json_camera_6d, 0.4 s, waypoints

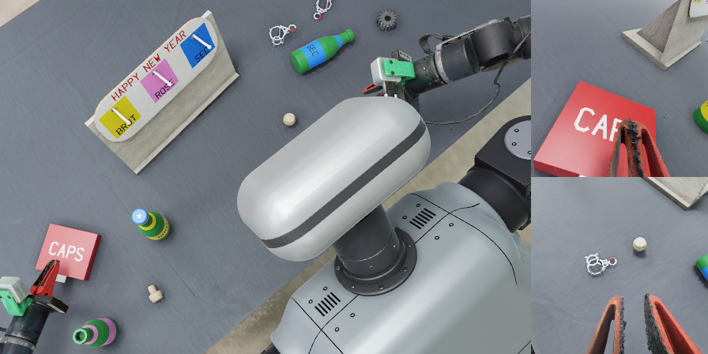R 200 -151 932, -70 22 67, -7 -97 24, 13. L -413 175 973, 17 -82 55, 94 -3 -34, 0. Camera 1064, 0 -24 -97
{"right": {"position": [0.200, -0.151, 0.932], "rotation": [-0.706, -0.120, -0.698, -0.073, -0.968, 0.240], "gripper": 0.013}, "left": {"position": [-0.413, 0.175, 0.973], "rotation": [-0.292, -0.577, -0.763, 0.941, -0.029, -0.338], "gripper": 0.000}}

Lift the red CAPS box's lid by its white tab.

{"right": {"position": [0.200, -0.151, 0.931], "rotation": [-0.703, -0.119, -0.701, -0.075, -0.968, 0.240], "gripper": 0.012}, "left": {"position": [-0.434, 0.246, 0.992], "rotation": [0.076, -0.592, -0.802, 0.979, 0.198, -0.053], "gripper": 0.000}}
